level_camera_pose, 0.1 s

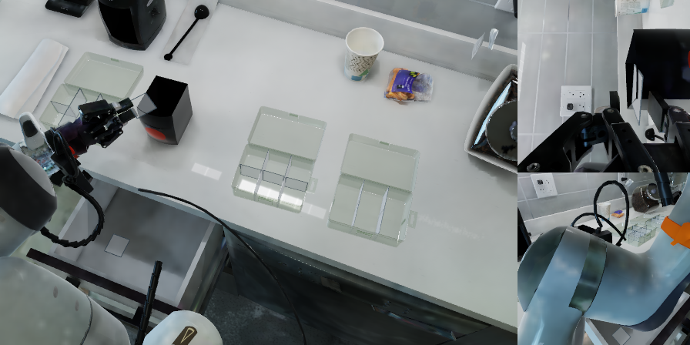R -277 834 574, 83 -2 56, 2 100 2, 30. Camera 962, 0 89 45, 100 0 0
R431708394583498556502600502030

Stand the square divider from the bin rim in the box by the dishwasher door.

R432710393582500557500600500030
